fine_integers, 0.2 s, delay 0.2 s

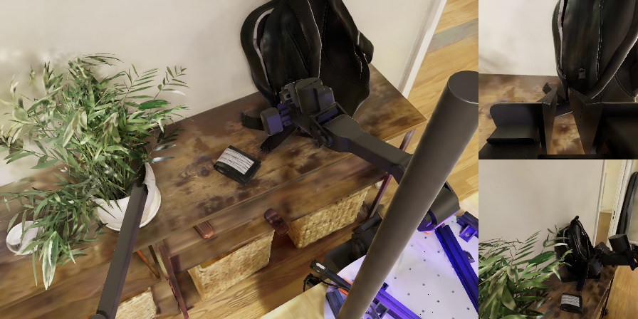R 398 -2 210, 87 -14 -47, -10 -99 10, 17. Camera -234 492 1060, 51 -28 -81, -49 -87 -1
39826,-164,21019,25825,-588,15390,1743

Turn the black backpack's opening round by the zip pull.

43674,-654,15599,23975,-1540,16517,1779
